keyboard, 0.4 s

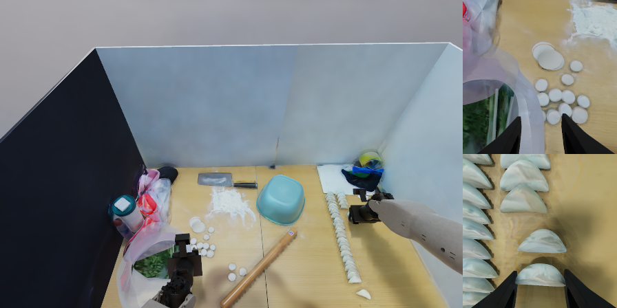R 523 898 465, 0 97 25, 100 0 1, 42. L -151 801 292, -7 64 76, 100 0 9, 35. Base. Camera 927, 0 73 68, 100 0 0

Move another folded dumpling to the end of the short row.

R> a1 f4 x2
